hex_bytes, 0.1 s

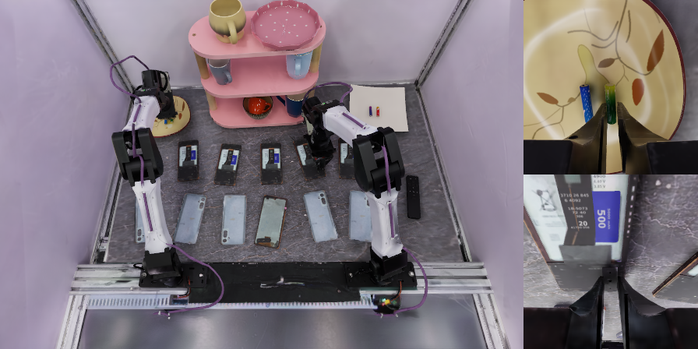R 158 966 531, 0 100 1, 98 0 22, 13. L -387 956 751, -7 83 55, 99 0 13, 9. Camera 989, -4 89 46, 100 4 0

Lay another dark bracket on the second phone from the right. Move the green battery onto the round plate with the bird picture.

7EB80A7FD7F77EA800FFF800800800800800800FFF
